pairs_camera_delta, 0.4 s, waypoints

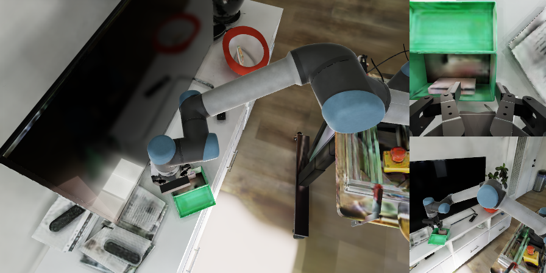R -111 158 972, 2 44 90, -93 33 -14, 51. Camera 1215, -2 -45 -89

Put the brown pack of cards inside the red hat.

position x=+41 y=-19 z=-1 rotation rx=-0.3 ry=-0.2 rz=+0.1 grip=+34
